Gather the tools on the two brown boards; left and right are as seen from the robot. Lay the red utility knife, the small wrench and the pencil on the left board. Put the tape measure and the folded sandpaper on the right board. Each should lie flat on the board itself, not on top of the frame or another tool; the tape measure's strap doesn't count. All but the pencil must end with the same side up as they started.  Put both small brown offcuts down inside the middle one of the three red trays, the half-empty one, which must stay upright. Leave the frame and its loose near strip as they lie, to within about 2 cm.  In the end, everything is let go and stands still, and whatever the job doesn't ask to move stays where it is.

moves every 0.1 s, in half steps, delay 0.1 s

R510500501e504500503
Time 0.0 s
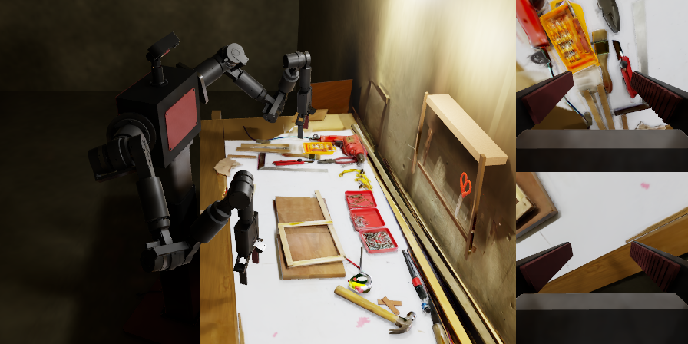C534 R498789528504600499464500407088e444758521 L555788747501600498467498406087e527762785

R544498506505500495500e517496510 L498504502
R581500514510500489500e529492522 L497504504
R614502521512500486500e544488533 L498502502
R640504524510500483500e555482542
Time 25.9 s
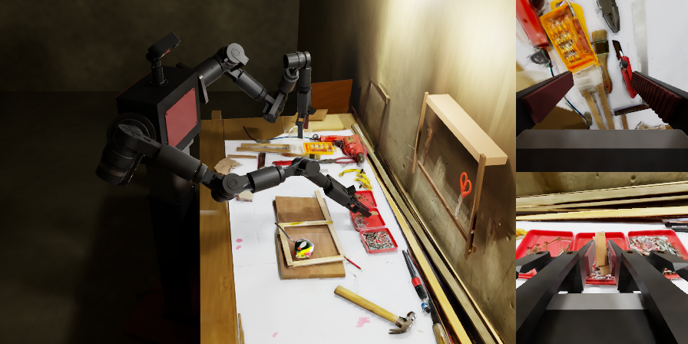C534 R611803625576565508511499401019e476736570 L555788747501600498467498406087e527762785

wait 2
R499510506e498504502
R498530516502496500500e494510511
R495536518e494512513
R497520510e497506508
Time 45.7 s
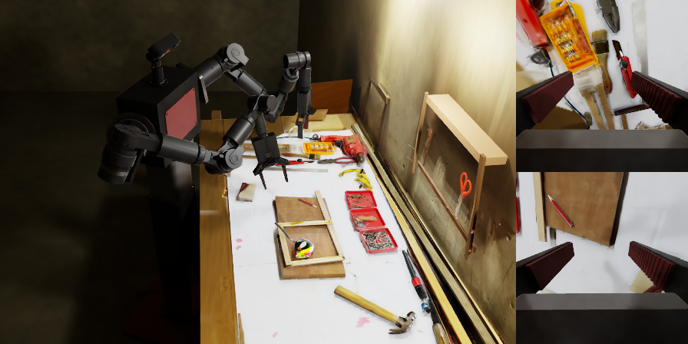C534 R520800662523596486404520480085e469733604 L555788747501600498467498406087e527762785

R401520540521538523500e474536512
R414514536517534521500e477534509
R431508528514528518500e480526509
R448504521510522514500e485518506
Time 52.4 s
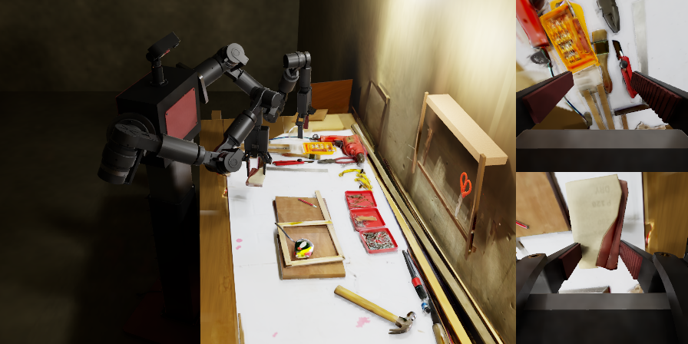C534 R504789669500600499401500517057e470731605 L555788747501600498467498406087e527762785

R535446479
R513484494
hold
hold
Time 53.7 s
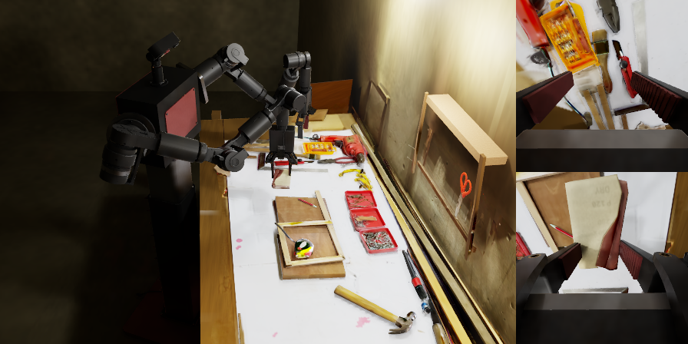C534 R529783651502600502401501510057e476723598 L555788747501600498467498406087e527762785

R590528384500494500500e516500458
R583532375500494500500e514498458
R571534371500494500500e514500458
R559536369498492502500e512500457
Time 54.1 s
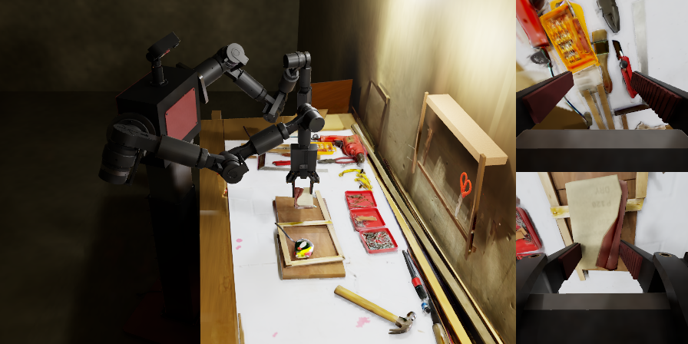C534 R548789627502600503400502502057e479723590 L555788747501600498467498406087e527762785

R546534375498490502500e512496461
R535532384498492502500e509498463
R525530397498492502500e507498467
R516526417498494502500e506496473
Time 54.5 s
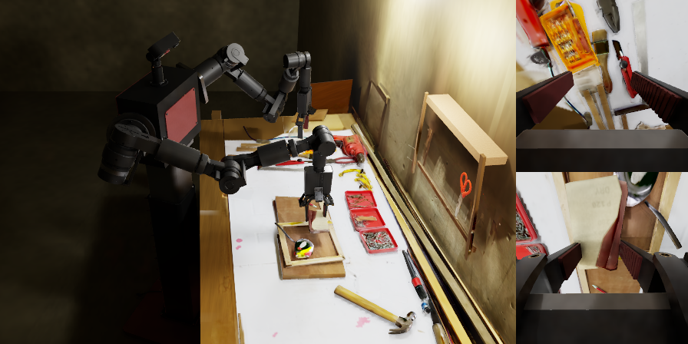C534 R557796602501600501400501493057e481723582 L555788747501600498467498406087e527762785

R511518439500496502500e505494480
R505510462e503494490
R502504486e503496496
hold
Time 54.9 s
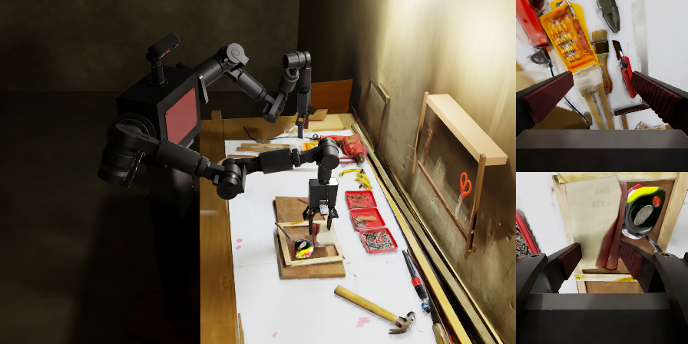C534 R559799591500600501400500490057e482723578 L555788747501600498467498406087e527762785

hold
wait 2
R500516500498494500500e500502500
R500548498498484500500e496512499
R499554496500482502500e496516499
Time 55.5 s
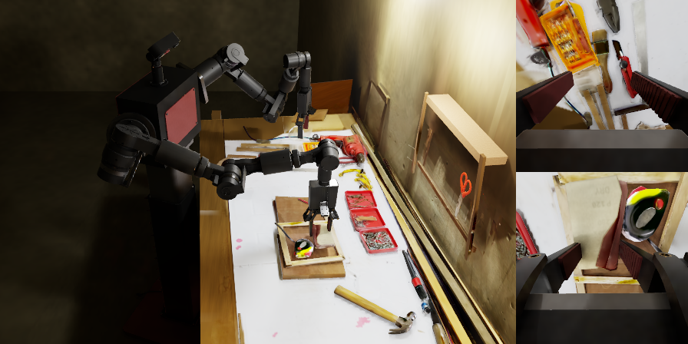C534 R560802590501600500401501487057e482724578 L555788747501600498467498406087e527762785

R498530498500492502500e498506500
R498508502
hold
hold
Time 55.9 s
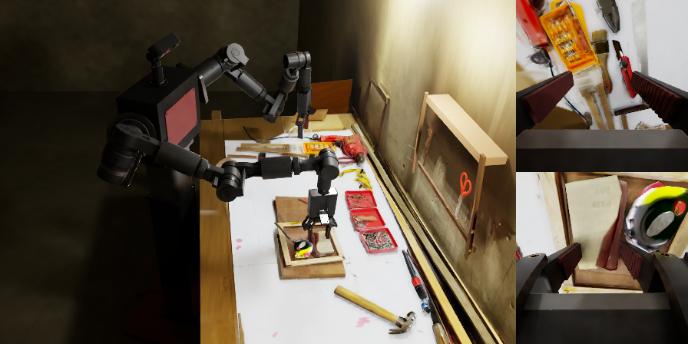C534 R559808589499600500402499481057e481725577 L555788747501600498467498406087e527762785

hold
R500502500
R500504500
R500506500
R500506500
R500504500
R500504500
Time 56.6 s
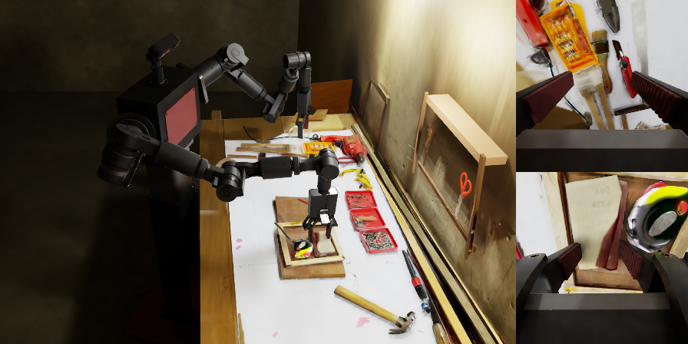C534 R559808589500600500402499481057e481725577 L555788747501600498467498406087e527762785

R500506500
R500506500
R500504500
R500504500
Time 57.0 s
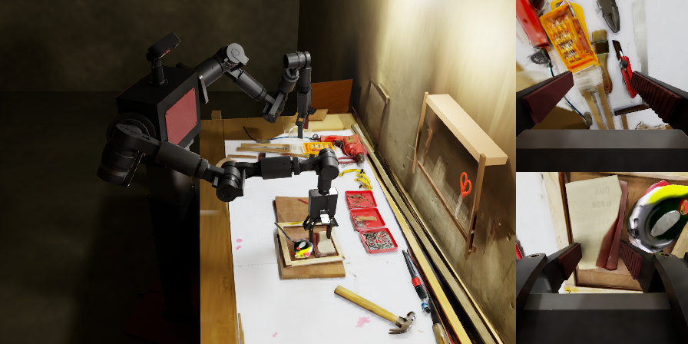C534 R560809589500600500402500481057e481726577 L555788747501600498467498406087e527762785

R500506500
R500506500
R500506500
R500506500
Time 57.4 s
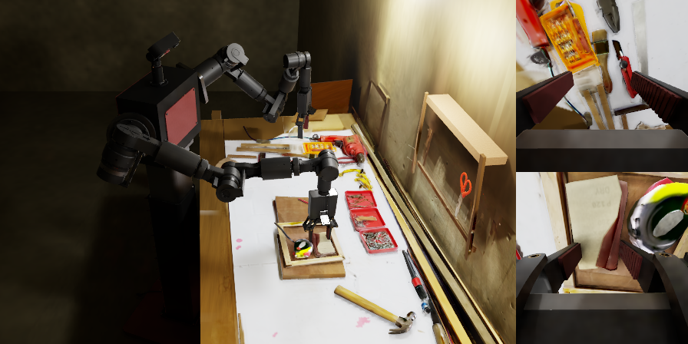C534 R560810589500600500402500481057e481726577 L555788747501600498467498406087e527762785

R500504500
R500500500
hold
R500500500
hold
R500500500500500500514
R498500500500500500507
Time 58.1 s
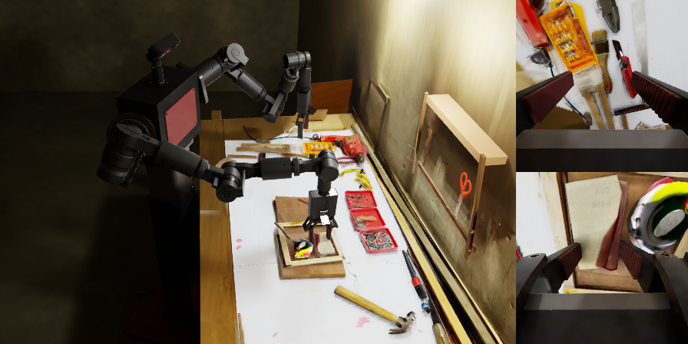C534 R560810590500600500402500481058e481726577 L555788747501600498467498406087e527762785

hold
hold
hold
hold
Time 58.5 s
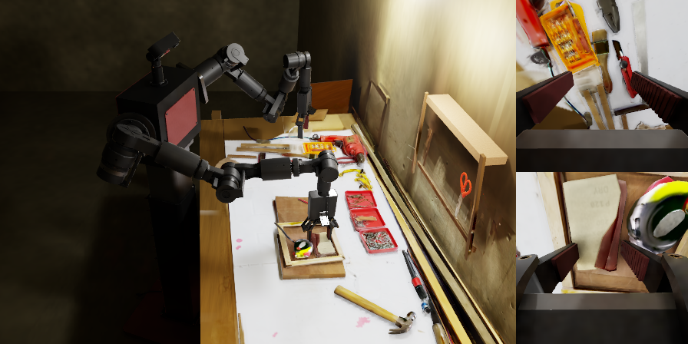C534 R559810589500600500402500481064e481726577 L555788747501600498467498406087e527762785

R500462500
R500424500
R492402499
R482394497
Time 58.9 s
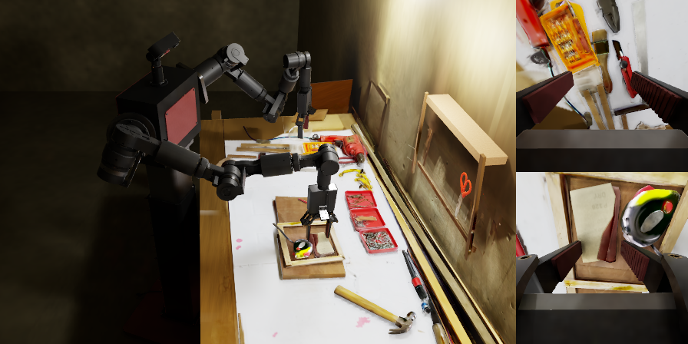C534 R558802590498600500402498481064e481725577 L555788747501600498467498406087e527762785

R461416492500500498522
R441440489500500500522
R431452488500500500517
R433452490500500498506
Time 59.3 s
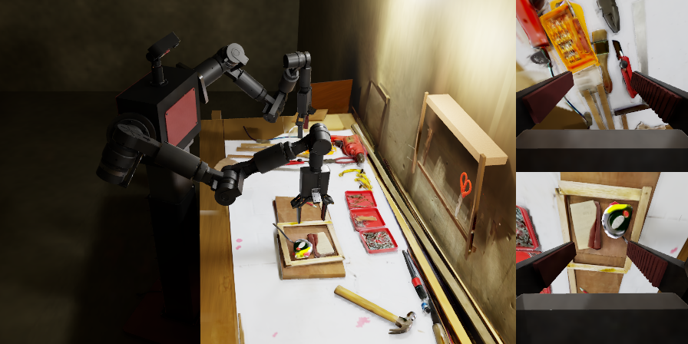C534 R549784589499600500402499481082e481728574 L555788747501600498467498406087e527762785

R463476493
R492494497
hold
hold
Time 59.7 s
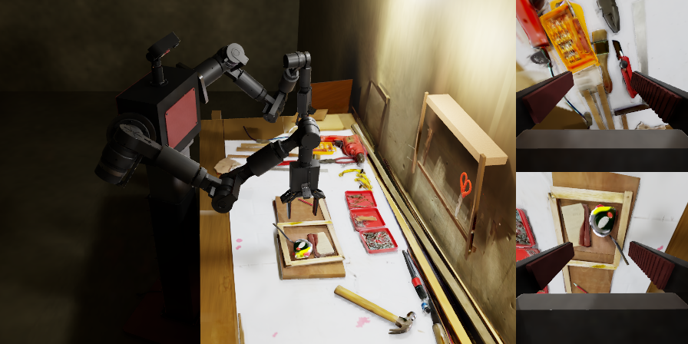C534 R542779588500600500402500481085e479733572 L555788747501600498467498406087e527762784

hold
L495508493500496500500e497506493
L484524473502484500500e485518476
L471540449504472503500e476532456
L459550433502466502500e466540443
L454548429502466502500e458540439
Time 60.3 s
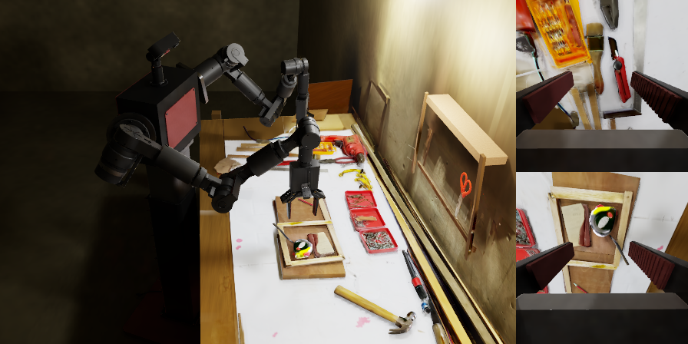C534 R542779588500600500402500481085e479733572 L551794740501600499483500401087e524766779

L457540437500472502500e461534448
L470524457500484500500e473522466
L484510482e488508486
L497502495
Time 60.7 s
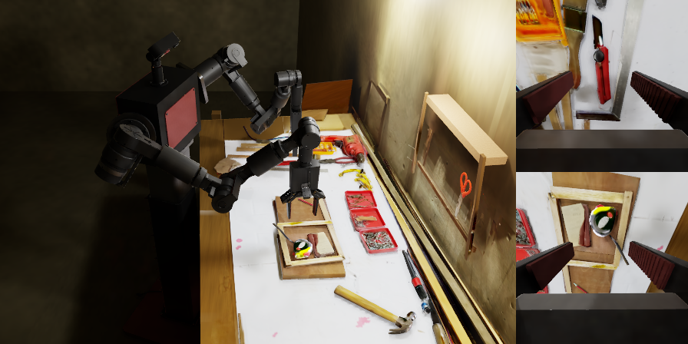C534 R542779588500600500402500481085e479733572 L544801729500600500501500400087e518772770

hold
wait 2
L500522500e488508516
L500566502500496500500e463518545
L499576506e456520550
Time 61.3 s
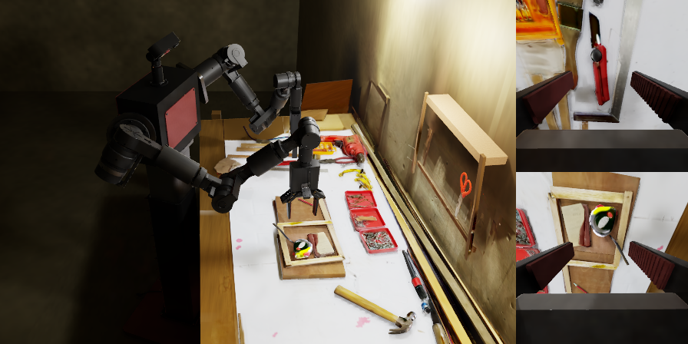C534 R542779588500600500402500481085e479733572 L544804728501600499502499400087e516773771

L499540510e476510527
L497510506
hold
hold
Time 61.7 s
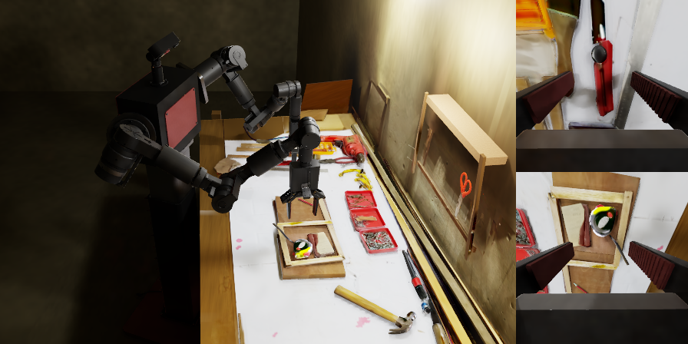C534 R542779588500600500402500481085e479733572 L543812730500600500503500400087e511775777

hold
L500502500500500500494
L500504500500500500494
L500504500500500500488
L500504500500500500488
L500506500500500500488
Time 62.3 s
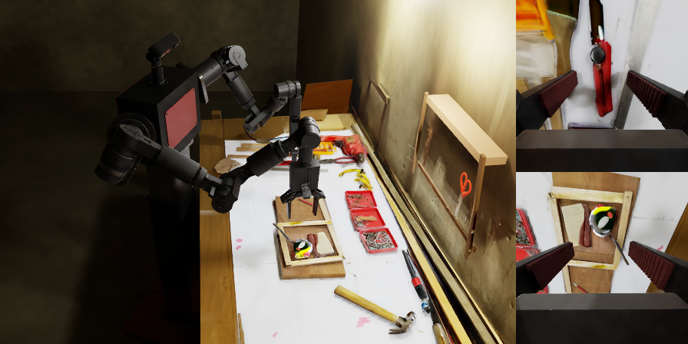C534 R542779588500600500402500481085e479733572 L543812729500600500503500400075e511775777

L500506500500500500488
L500506500500500500488e502496512
L500504500500500500488e504496515
L502504502500500500489
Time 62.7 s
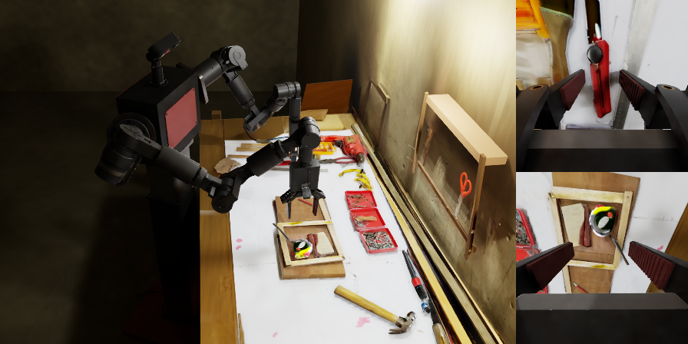C534 R542779588500600500402500481085e479733572 L543813729500600499503499400054e511775778

L500506500500500500494
L500506500
L500504500
L500504500
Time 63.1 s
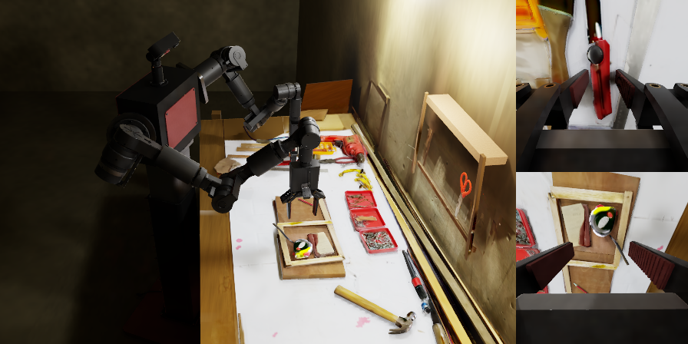C534 R542779588500600500402500481085e479733572 L543814729500600499503499400044e511775779

L500506500
L500500500
L500500500
hold
L500500500
L500498500
L498496500
hold
L500496500
L500496500
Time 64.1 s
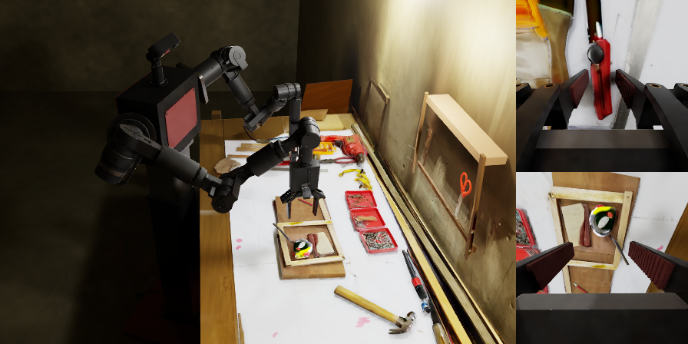C534 R542779588500600500402500481085e479733572 L543815729500600500503500400045e510775780

L500498500500500500494
L500498500500500500494
L500498500500500500488
L500500500500500500488
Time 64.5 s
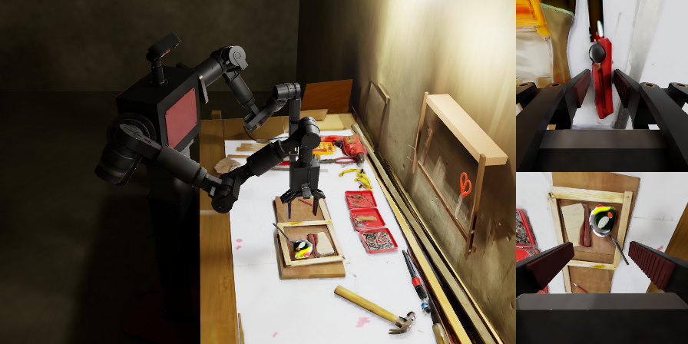C534 R542779588500600500402500481085e479733572 L543814729500600500503500400037e510775780

L500500500500500500488
L500500500500500500488
L500500500500500500494
L500500500500500500494
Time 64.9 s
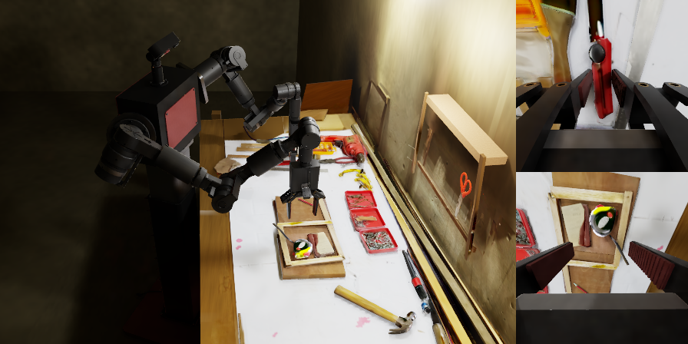C534 R542779588500600500402500481085e479733572 L543814729500600500503500400032e511775779

L500500500500500500494
L500500500500500500504
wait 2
L500466500
L500432500
L503420480498506500500
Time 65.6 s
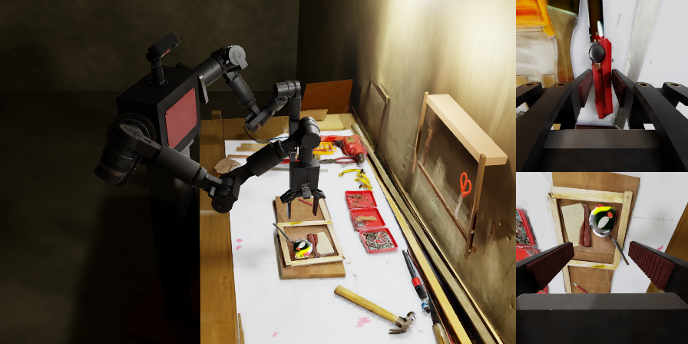C534 R542779588500600500402500481085e479733572 L542810730499600501503501400032e513774777

L504420460498512502500
L503420452498512502500e569450445
L503420452498512502500e569442455
L505452477498510500500
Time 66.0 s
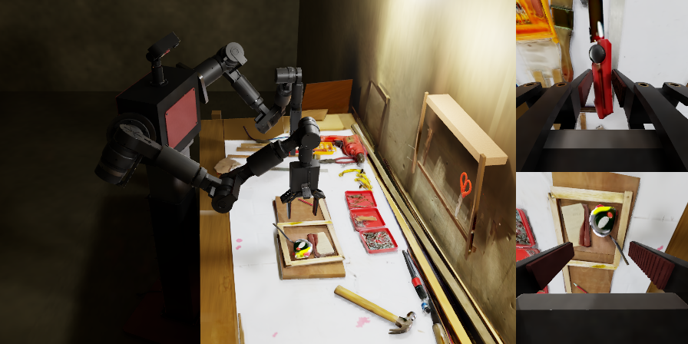C534 R542779588500600500402500481085e479733572 L542794722498600499496499400032e524768765

L503484492
hold
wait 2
L499500490500504502500e503498494
L497504463499512504500e507492481
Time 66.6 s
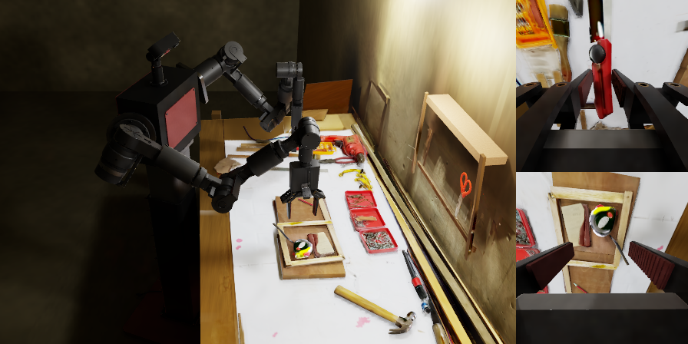C534 R542779588500600500402500481085e479733572 L543789720498600498493498400032e529763761

L494508426499522506500e511484463
L491508396499532506500e518474446
L484510372497538508500e520466434
L480514358497542508500e519458424
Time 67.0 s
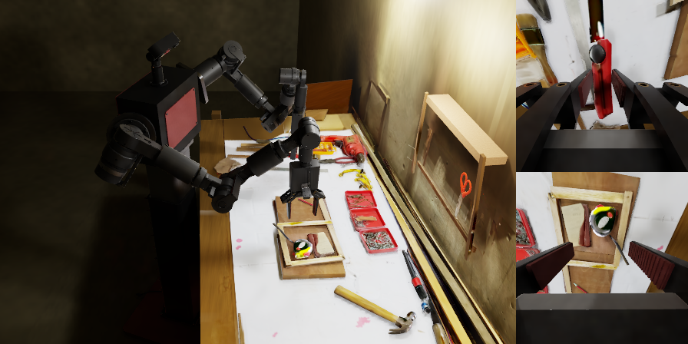C534 R542779588500600500402500481085e479733572 L541791703493600499474497403032e531759754

L479518351499542506500e516448415
L481518352500540502500e513440411
L488518359500538500500e509434410
L497516368501536496500e502430413
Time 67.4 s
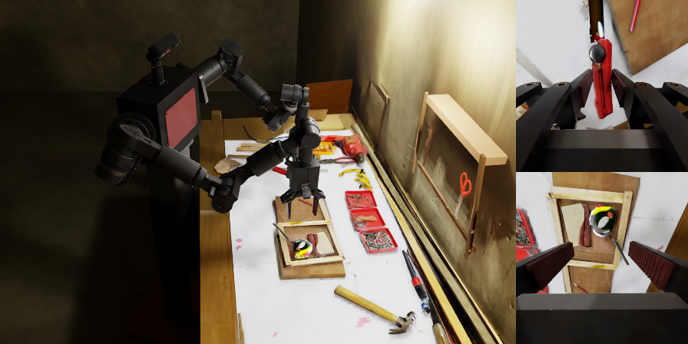C534 R542779588500600500402500481085e479733572 L538795673489599500445494416032e534748737

L509516382499530492500e497432421
L519510396497524490500e494436432
L527506411497518490500e490440440
L530500430497514490500e489448452
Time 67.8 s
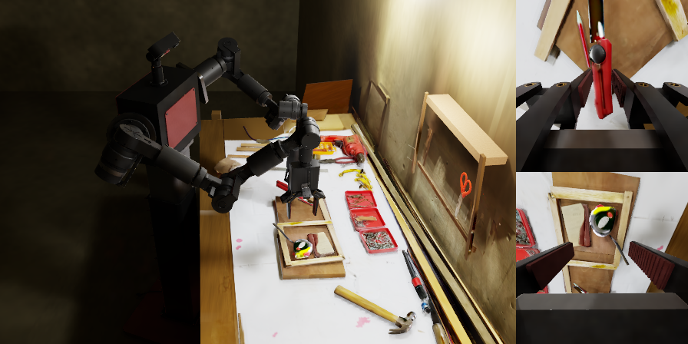C534 R542779588500600500402500481085e479733572 L540799649495600501428497431032e534735722

L530496450499508492500e491460464
L518496472499504494500e493476479
L508498489e497492493
hold
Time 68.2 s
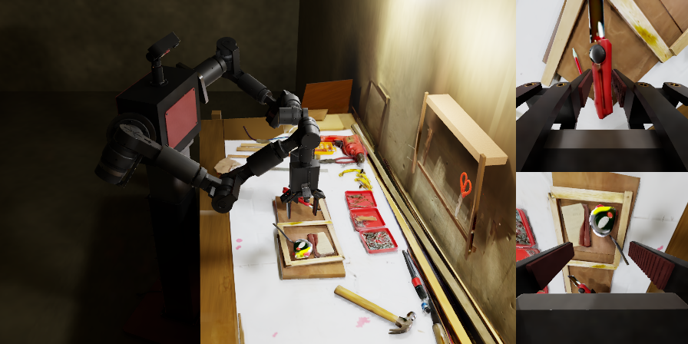C534 R542779588500600500402500481085e479733572 L545798640500600500424500435032e532728715

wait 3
L500518500e498508502
L499554504e495528509
L499558506e494530511
L497534508e497516506
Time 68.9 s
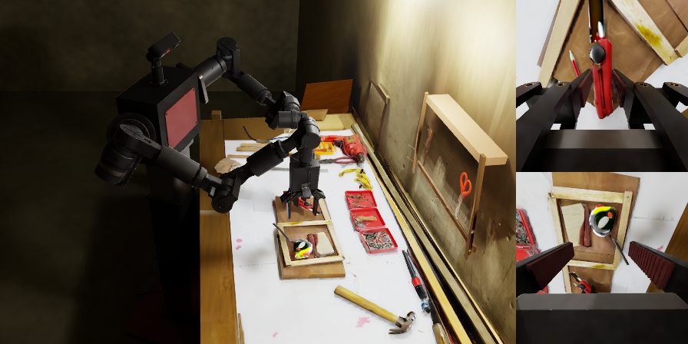C534 R542779588500600500402500481085e479733572 L545804639500600499424500435032e532730716

L500508502
L500498498
hold
hold
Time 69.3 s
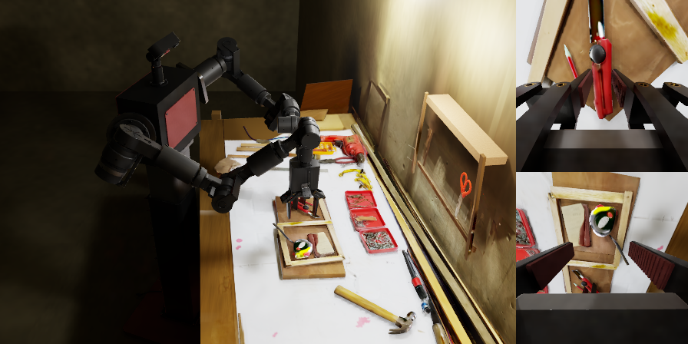C534 R542779588500600500402500481085e479733572 L544807640500600500424500435032e531733717

L500502500
L500504500
L500506500
L500506500
L500504500
L500504500
L500506500
L500506500
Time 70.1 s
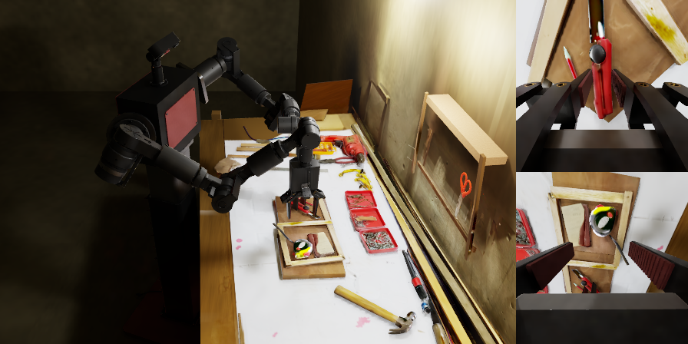C534 R542779588500600500402500481085e479733572 L545808640500600499424500435032e531733717

L500506500
L500506500
L500506500
L500506500
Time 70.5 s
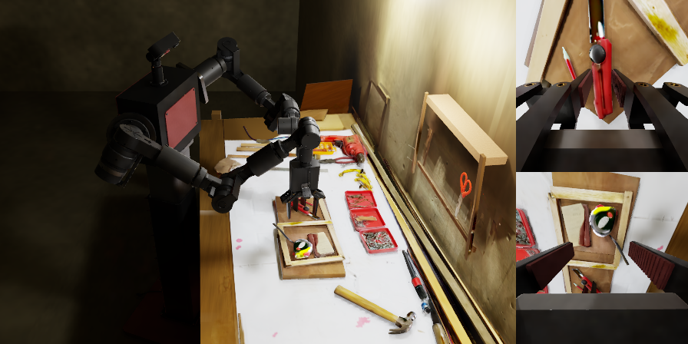C534 R542779588500600500402500481085e479733572 L545809640500600499424500435032e531733717

L500504500
L500504500e506492501
L500506500e506492503
L500500500
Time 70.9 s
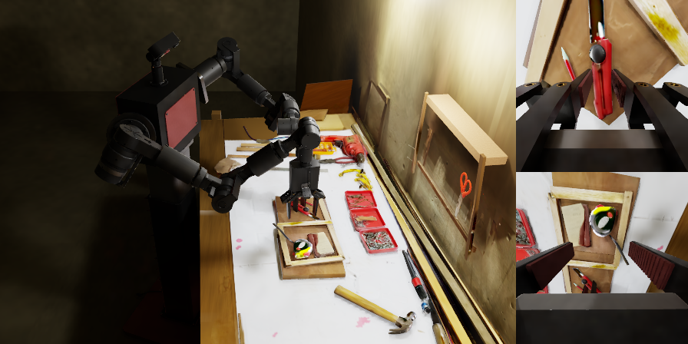C534 R542779588500600500402500481085e479733572 L545809639501600499423500436032e531733717

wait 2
L500498500
L500496500
hold
L500500500500500500514
L500500500500500500508
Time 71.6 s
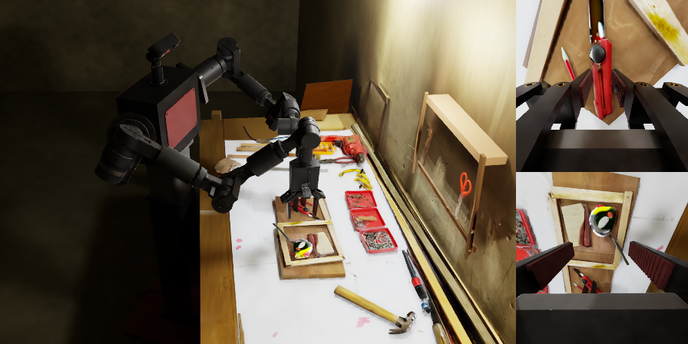C534 R542779588500600500402500481085e479733572 L545809639501600499423500436033e532732717

L500500502500500500506
hold
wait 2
L500472500
L500444500
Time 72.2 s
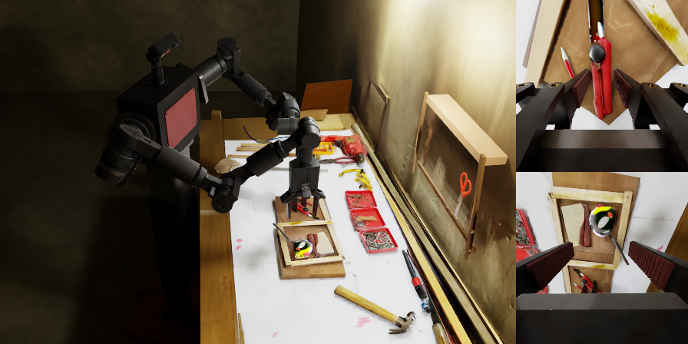C534 R542779588500600500402500481085e479733572 L544809640500600500423500436040e532732717

L500434498
L502432498
L502450498500500500516
L502470498500500500516
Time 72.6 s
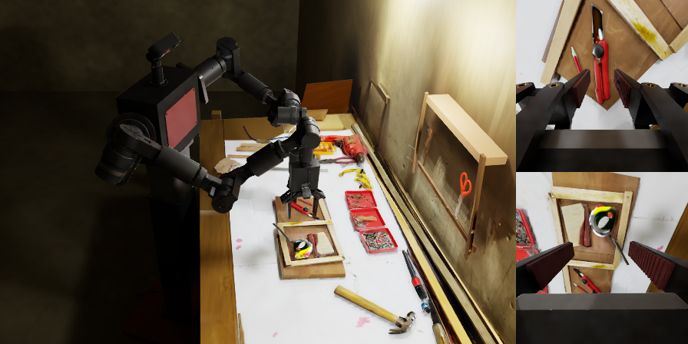C534 R542779588500600500402500481085e479733572 L544797640500600500423500436042e533727716

L500486500500500500511
hold
hold
hold
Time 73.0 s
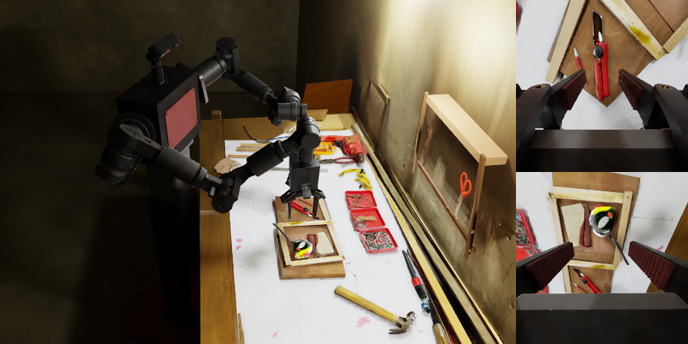C534 R542779588500600500402500481085e479733572 L544794640500600500423500436054e534725716

L517502510498492502500e506506511
L560506543497472504500e523520540
L616512590497448504500e538532572
L659522644497426506500e545546608
L680528696499412504500e545550634
